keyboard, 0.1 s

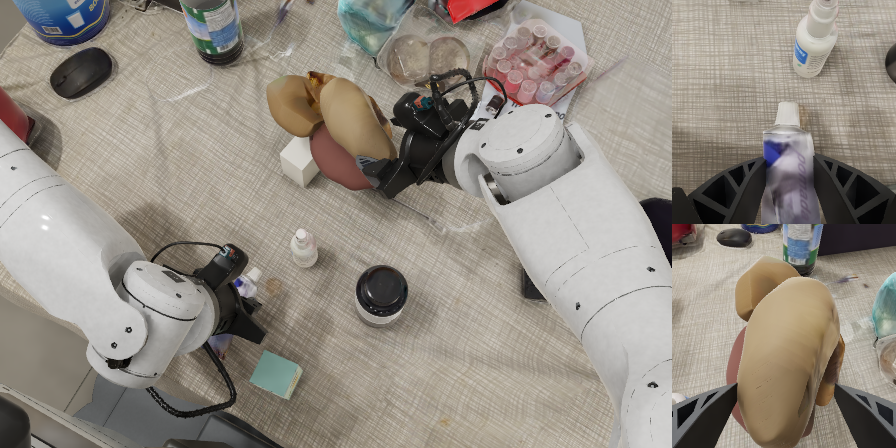R 60 773 366, -54 71 46, 64 0 76, 67. L -127 866 192, 20 93 31, 84 0 -55, 36. Camera 951, 0 95 32, 100 0 0

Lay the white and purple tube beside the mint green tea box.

R> a9 f1 w3 q1 j1 x41 L> a4 f15 s8 x7
